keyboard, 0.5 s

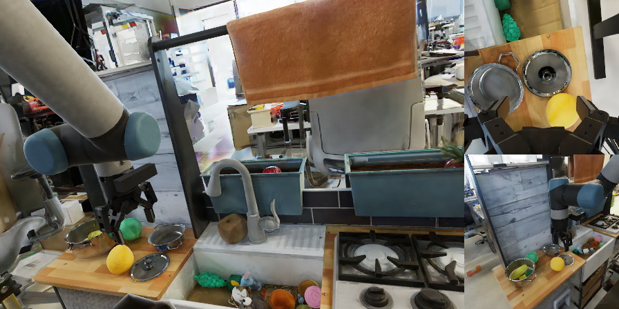R -296 330 591, 0 100 0, -53 0 -85, 84. Camera 428, -6 30 95, 98 19 0

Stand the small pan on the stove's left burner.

> d8 f18 w20 x53
